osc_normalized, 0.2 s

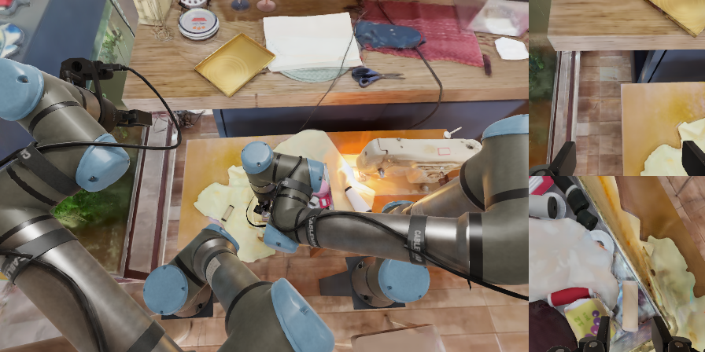R 249 22 96, -8 -12 -99, -87 49 1, 38. L 371 359 410, 47 -1 -88, -2 -100 1, 88. Camera -23 42 940, 41 0 -91, -5 -100 -2

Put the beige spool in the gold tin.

[0.026, 0.146, 0.026, 0.014, 0.067, -0.436, 0.14, 0.000, 0.000, 0.000, 0.000, 0.000, 0.000, -1.00]
